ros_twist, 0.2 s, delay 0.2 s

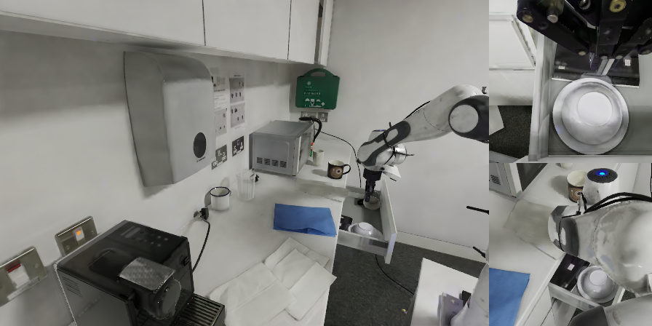R 425 -366 11, 0 0 -100, 27 -96 0, 0. Camera 226 789 591, 60 -71 -36, -76 -64 -1

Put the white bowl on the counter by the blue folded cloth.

twist: {linear: {x: -0.031, y: -0.042, z: -0.232}, angular: {x: 0.01, y: 0.03, z: -0.04}}
gripper: {position: 0.043}
